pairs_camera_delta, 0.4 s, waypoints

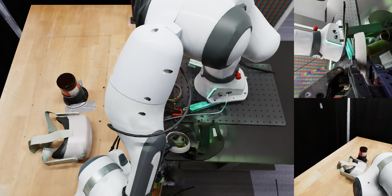R 76 160 735, 72 -37 59, -8 80 60, 17. Camera 860, 0 -45 -89

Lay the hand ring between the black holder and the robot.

position x=-12 y=+0 z=-18 rotation rx=-1.1 ry=+3.9 rz=-0.3 grip=-17
